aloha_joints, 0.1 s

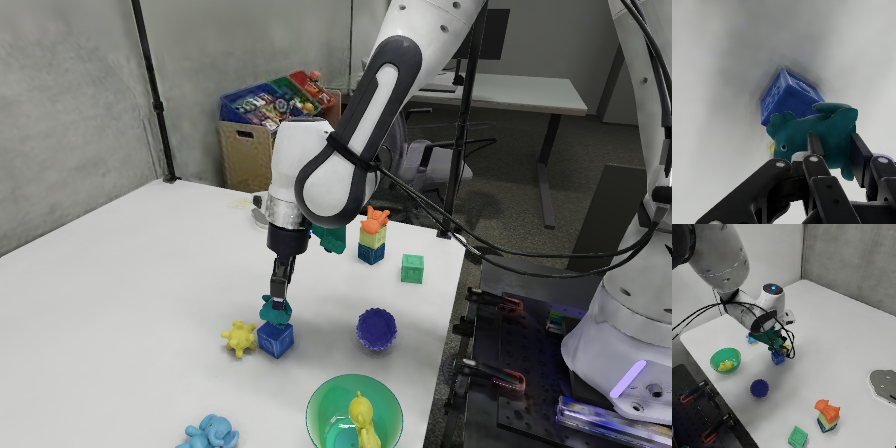R joints -26 33 25 -129 -8 164 -14, 561 45 140, 11 19 -98, -31 94 14, 25. Camera 256 533 642, 31 -80 -51, -93 -36 0
[-0.451, 0.575, 0.444, -2.251, -0.139, 2.865, -0.247, 0.29]

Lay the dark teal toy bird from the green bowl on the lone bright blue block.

[-0.485, 0.645, 0.467, -2.194, -0.135, 2.850, -0.304, 0.00]
